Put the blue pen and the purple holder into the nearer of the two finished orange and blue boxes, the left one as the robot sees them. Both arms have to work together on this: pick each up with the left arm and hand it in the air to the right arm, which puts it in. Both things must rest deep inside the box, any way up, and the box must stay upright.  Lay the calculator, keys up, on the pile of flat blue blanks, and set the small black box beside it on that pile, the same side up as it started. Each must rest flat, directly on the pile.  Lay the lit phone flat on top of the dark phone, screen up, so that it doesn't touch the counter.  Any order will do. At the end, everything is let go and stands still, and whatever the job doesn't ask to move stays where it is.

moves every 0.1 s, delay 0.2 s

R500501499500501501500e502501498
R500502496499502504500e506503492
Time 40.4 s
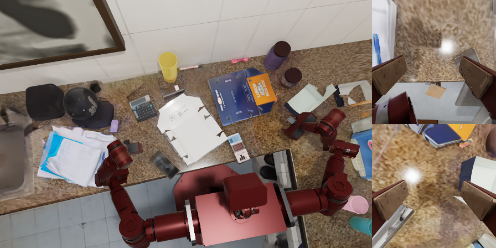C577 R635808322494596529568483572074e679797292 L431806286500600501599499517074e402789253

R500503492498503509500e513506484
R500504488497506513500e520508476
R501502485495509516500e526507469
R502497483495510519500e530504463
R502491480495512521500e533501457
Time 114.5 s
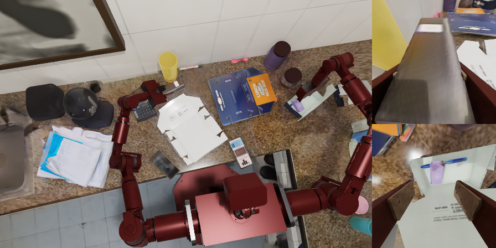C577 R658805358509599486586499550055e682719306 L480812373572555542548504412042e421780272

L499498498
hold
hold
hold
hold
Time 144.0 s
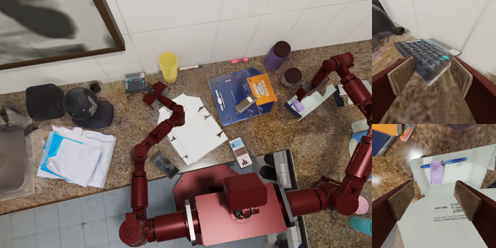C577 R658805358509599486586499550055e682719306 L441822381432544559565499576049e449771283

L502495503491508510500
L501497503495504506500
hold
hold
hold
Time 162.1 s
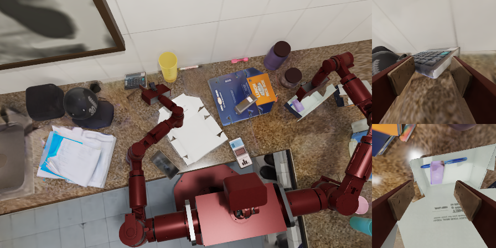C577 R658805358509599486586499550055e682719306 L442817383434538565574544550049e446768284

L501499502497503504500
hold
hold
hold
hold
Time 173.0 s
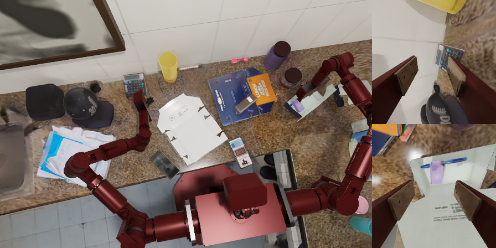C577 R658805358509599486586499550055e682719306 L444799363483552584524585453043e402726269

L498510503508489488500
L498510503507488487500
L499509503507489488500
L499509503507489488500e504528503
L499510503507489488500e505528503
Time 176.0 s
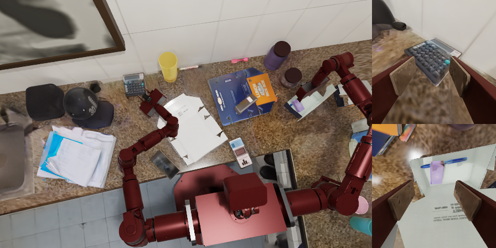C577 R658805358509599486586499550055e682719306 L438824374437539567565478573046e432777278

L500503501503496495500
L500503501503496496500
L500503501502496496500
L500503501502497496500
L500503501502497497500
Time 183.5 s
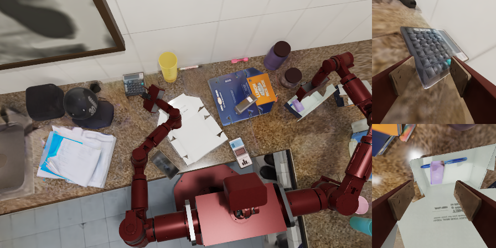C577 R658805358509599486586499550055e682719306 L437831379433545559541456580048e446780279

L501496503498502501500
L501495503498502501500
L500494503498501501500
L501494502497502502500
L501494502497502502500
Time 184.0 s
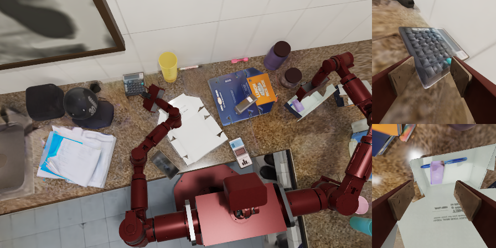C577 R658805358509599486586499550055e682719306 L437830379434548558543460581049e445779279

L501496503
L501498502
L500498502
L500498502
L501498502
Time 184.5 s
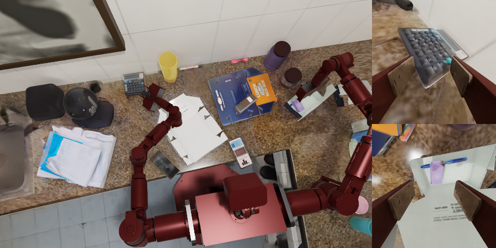C577 R658805358509599486586499550055e682719306 L437829379434549557544464582049e446777280

L501498502
L501498502
L500498502
L500495502498502503500
L501492503495504505500
L502491503494505506500
L503490503494505507500
L503490504493507509500
L503491504492508511500
L502495503496505506500
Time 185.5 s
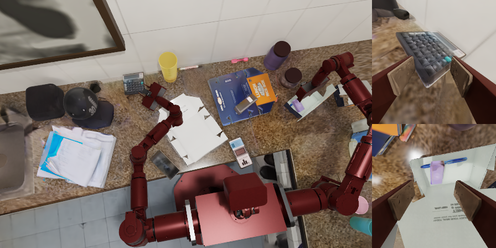C577 R658805358509599486586499550055e682719306 L438826380433548557554478581049e446775281

L501497502
L501498502
L501499502
L501499502
L501498502
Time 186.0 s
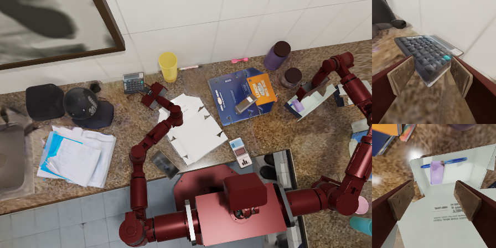C577 R658805358509599486586499550055e682719306 L438824380433546558560487579050e446774282

L501499502
L501499502
L501499502
L502496503497503504500
L502494503494506508500
L502494503493507509500
L502494503493507509500
L503494504493507509500
L503495504493507509500
L502497503497504505500
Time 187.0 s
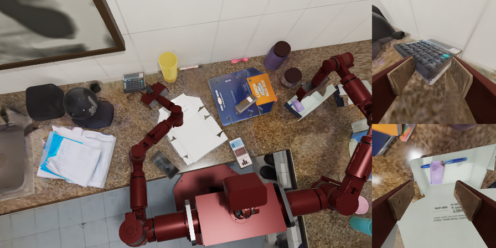C577 R658805358509599486586499550055e682719306 L439821381432543560568506573050e446773282

L501499502
L501499502
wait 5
L502499502497503503500
L502498503494505506500
L502497503494506507500
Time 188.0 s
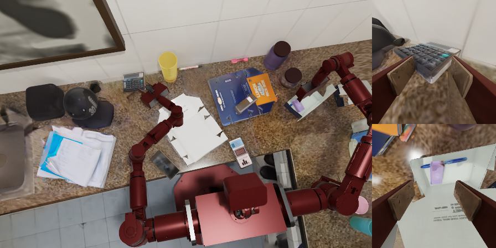C577 R658805358509599486586499550055e682719306 L439820381432542561571515569050e446772283

L502497503495506507500
L502497503495506507495
L502497503494506507505
L501498503497504504500
L502500502
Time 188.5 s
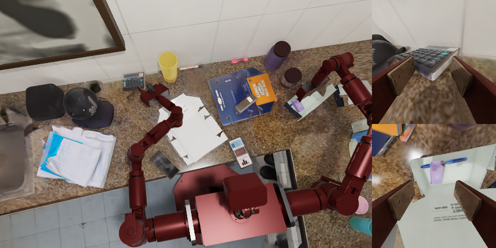C577 R658805358509599486586499550055e682719306 L440819382433539563574532559049e445770283

L502500502
L502500502
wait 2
L501501501
hold
L502500502
L502499502497503503500
L502498502495505505500
L501498503495505506500
L501498503495505506500
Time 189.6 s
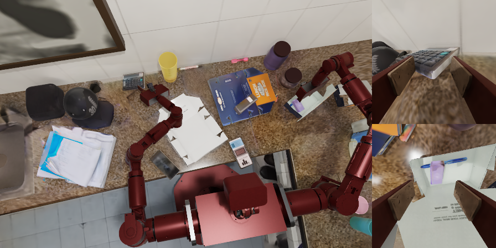C577 R658805358509599486586499550055e682719306 L440818382433538564574539555049e444769283

L501498503495506506500
L501499502495506506500
L501499502497504503500
hold
hold
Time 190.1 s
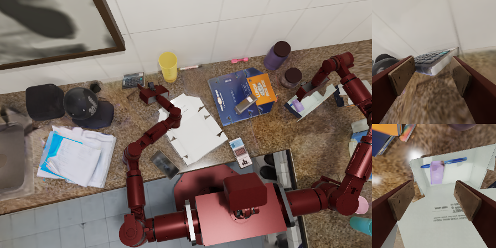C577 R658805358509599486586499550055e682719306 L440816383435536567574552544048e442767284

hold
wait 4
L501500501498502502500
L501500502496505505500
L501499502496506506505
L501499502496506505500
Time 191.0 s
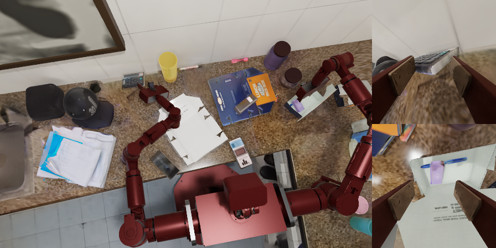C577 R658805358509599486586499550055e682719306 L440816383436536567573555540048e441767284

L500500502496506505500
L500499502496506505500
L501500501498504503500
hold
hold
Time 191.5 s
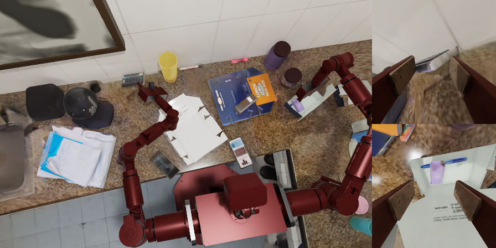C577 R658805358509599486586499550055e682719306 L440815384439534571570565529047e437765284

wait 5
L501501501498503502505
L501500501496506505500
L500500501496507506500
L500500501496507505500
L500500501496507505504
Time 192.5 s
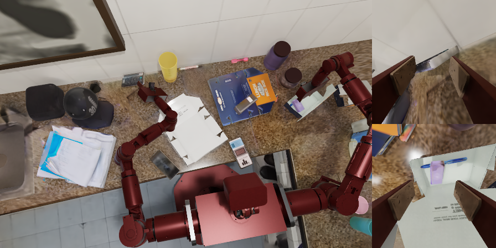C577 R658805358509599486586499550055e682719306 L440815384441533574568570522046e435764283

L500499502496507506500
L501500501497504503500
hold
hold
hold
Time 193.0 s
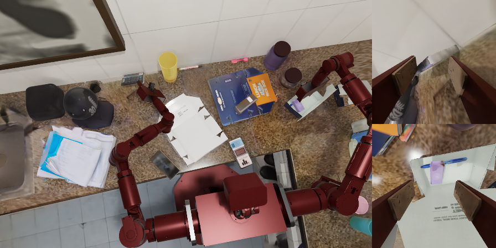C577 R658805358509599486586499550055e682719306 L439814384446533577563577511043e431761283

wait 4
L500501501498504503505
L500501501496507507500
L500500501496508507504
L500501501496509507500
L499500501496509507490
L499500501496508507493
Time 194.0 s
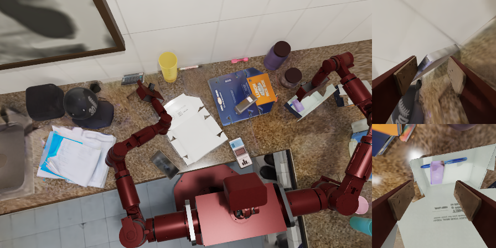C577 R658805358509599486586499550055e682719306 L439813385450532581556583502041e427760282

L499501501498505504500
L500502500
L501503500
L501502500499500499507
L501502500
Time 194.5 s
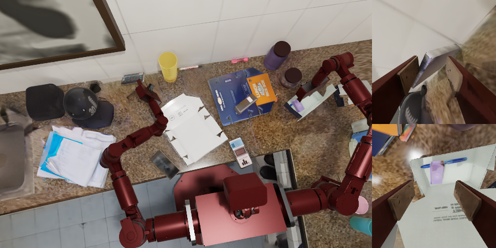C577 R658805358509599486586499550055e682719306 L438813385455530584548587494037e423758281

L501503500
L501502500
L501502500
L500502500498505504505
L499501500496509508500
L499501500497507506500
L499501500498508506490
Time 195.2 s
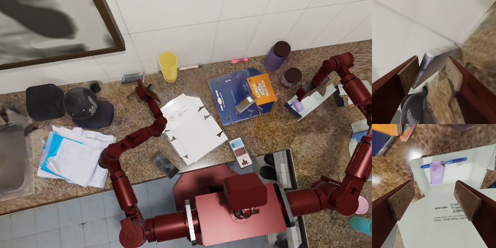C577 R658805358509599486586499550055e682719306 L438813385458530585545589490036e422757281

L499501500497510508490
L499502500497507506500
L499502500498508507500
L499505499497513511500
L498501499498507506500
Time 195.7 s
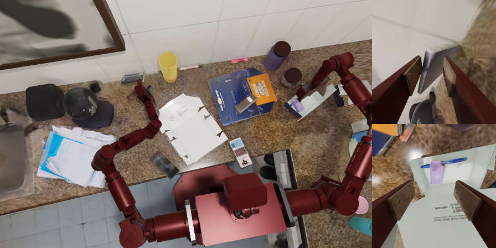C577 R658805358509599486586499550055e682719306 L438812385466529590531593482028e416754279

L500500500500500500500
L500500500500500500500
L503507499497506505500
L499504500
hold
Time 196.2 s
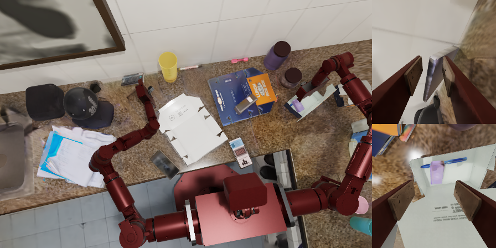C577 R658805358509599486586499550055e682719306 L439812384470529591525594478027e415753278

hold
hold
hold
L498502501497502501500
L497505501493504501500
L497505502493504501500
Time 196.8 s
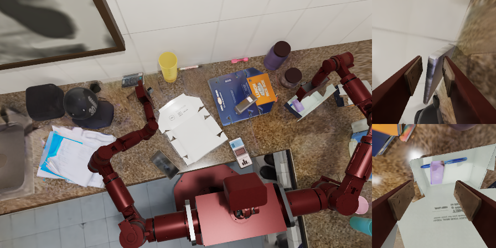C577 R658805358509599486586499550055e682719306 L439814384472530591523594476027e414753278

L497505502494504501500
L497505501495503501500
L497504501495503501500
L497503501495503501500
L498503501496503501500
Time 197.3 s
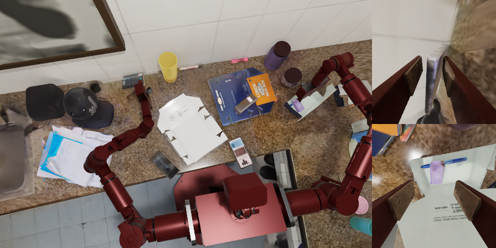C577 R658805358509599486586499550055e682719306 L438816385478540589519591463027e411749277

L498503501497502501500
L498503501497502500500
L499502501497502500500
L499501501497501501500
L499501501
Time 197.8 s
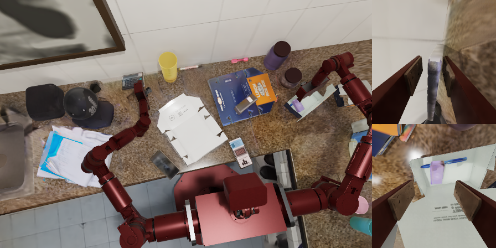C577 R658805358509599486586499550055e682719306 L437818385481546587515589456027e410746277

L498502501498501500500
L498503500497502500500
L499502500498502500500
L499502501498501501500
L499502501497501501500
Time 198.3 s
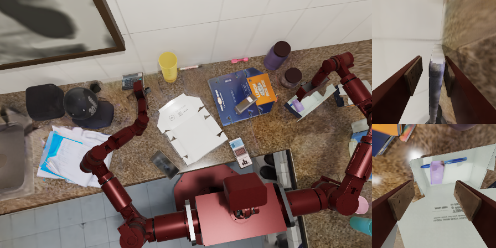C577 R658805358509599486586499550055e682719306 L436819386483550585513586452027e411743277

L498501501497502500500
L499501501
L498502500498501501500
L499502500497501501500
L500500501
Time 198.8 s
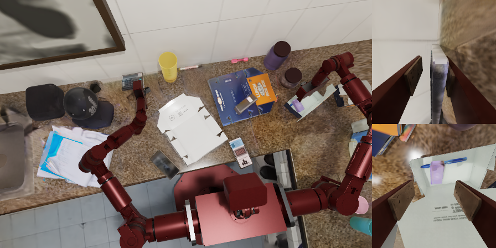C577 R658805358509599486586499550055e682719306 L436820386485554583511584447027e411742277

L500500501500501500474
L499500500500501500474
L499500500500500500488
L500500500500499500488
L500501500500500500488
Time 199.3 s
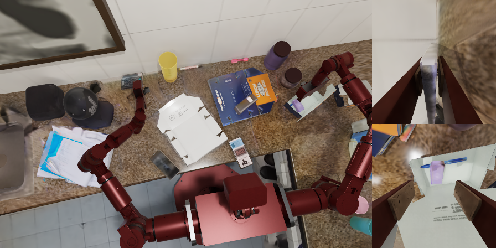C577 R658805358509599486586499550055e682719306 L435821386486555582509583446013e411740277

L500500500
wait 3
L500498498
L501496497
L501492494
L501489492
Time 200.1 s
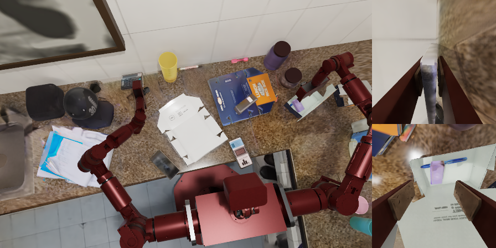C577 R658805358509599486586499550055e682719306 L435820386485555582510583446013e411740277

L502485489
L502481486
L504477481
L506475478
L508473475
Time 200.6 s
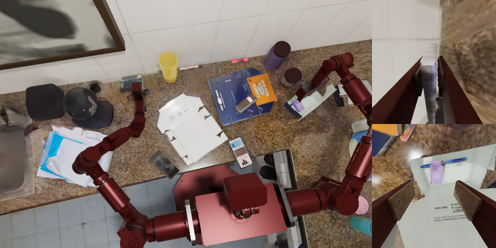C577 R658805358509599486586499550055e682719306 L436813379485555582510583445013e407733274

L509472472
L511472471
L512472471
L507484483
L501496496
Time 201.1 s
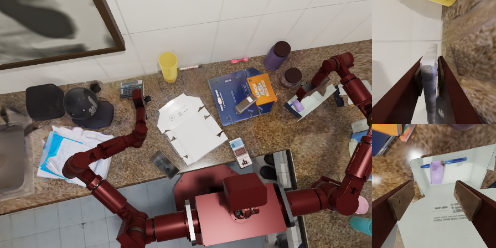C577 R658805358509599486586499550055e682719306 L441799365485556582510583445013e402723268

hold
hold
hold
L534502503498505495490e509501507
L609506501493516481490e529506523
L665505488489525471490e542512531
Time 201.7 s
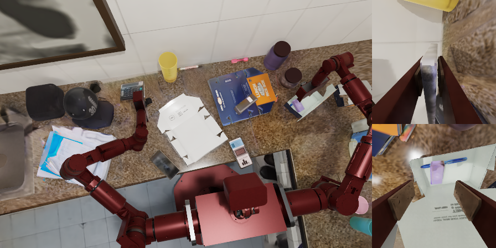C577 R658805358509599486586499550055e682719306 L444796362487556582511583445013e402721268

L637500480490521476490e536512524
L560501486495510490490e517506511
L511500497
hold
hold
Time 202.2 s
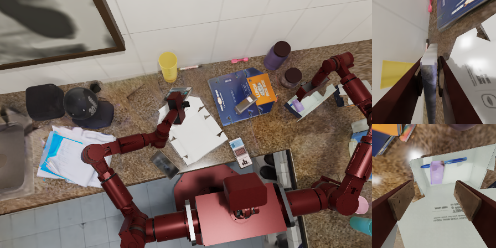C577 R658805358509599486586499550055e682719306 L498797357530563571518570431013e416724277

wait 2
L503500502500501501490e503500502
L513502507502504501490e509504505
L527505514504508501490e516510510
L540508518506513503490e524516514
L551510518507516503490e530520515
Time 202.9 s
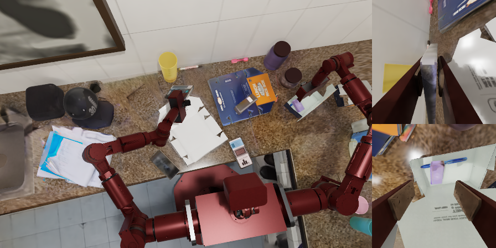C577 R658805358509599486586499550055e682719306 L502797360532562572514572432013e419726279

L560511517508518503490e535524515
L565512514509520504490e538528514
L568513508510521504490e541530511
L570513502510521504490e543530508
L568512496510520504490e542529505
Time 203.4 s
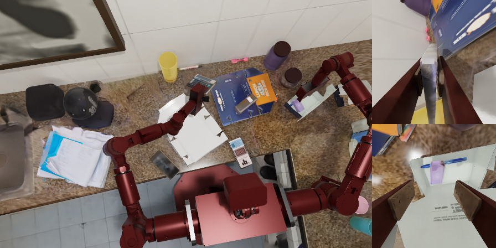C577 R658805358509599486586499550055e682719306 L532802369551554567488582444013e436737286

L561510493509518503490e539527501
L555510488508517503490e535524499
L545508488507513501490e530520497
L533506489505510501490e521515497
L519504492503506502490e514506498
